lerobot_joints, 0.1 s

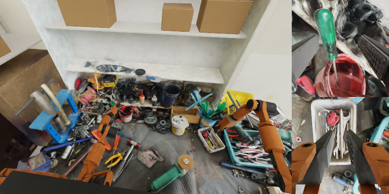R joints 144 -73 -101 -47 24 88 -24, 613 -385 143, 19 8 -98, 36 -93 0, 20. L joints -105 -116 74 -65 47 11 -57, 729 332 158, 90 9 -42, 33 -76 56, 61. Torso joints 406. Base. Head 8 44. Camera 55 10 924, 72 10 -69, 14 -99 0
{"right_j1.pos": 143.5, "right_j2.pos": -73.0, "right_j3.pos": -101.0, "right_j4.pos": -46.8, "right_j5.pos": 24.3, "right_j6.pos": 88.4, "right_j7.pos": -24.4, "right_grip.pos": 27, "left_j1.pos": -105.1, "left_j2.pos": -115.6, "left_j3.pos": 74.2, "left_j4.pos": -64.7, "left_j5.pos": 46.9, "left_j6.pos": 10.7, "left_j7.pos": -56.9, "left_grip.pos": 84, "t1.pos": 405.6, "forward.pos": 0.0, "left.pos": 0.0, "turn_left.pos": 0.0, "pan.pos": 7.9, "tilt.pos": 44.0}

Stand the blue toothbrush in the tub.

{"right_j1.pos": 143.5, "right_j2.pos": -73.0, "right_j3.pos": -101.0, "right_j4.pos": -46.8, "right_j5.pos": 24.3, "right_j6.pos": 88.4, "right_j7.pos": -24.4, "right_grip.pos": 29, "left_j1.pos": -105.1, "left_j2.pos": -115.6, "left_j3.pos": 74.2, "left_j4.pos": -64.7, "left_j5.pos": 46.8, "left_j6.pos": 10.7, "left_j7.pos": -56.9, "left_grip.pos": 85, "t1.pos": 405.6, "forward.pos": 0.1, "left.pos": 0.0, "turn_left.pos": 0.0, "pan.pos": 7.9, "tilt.pos": 43.9}
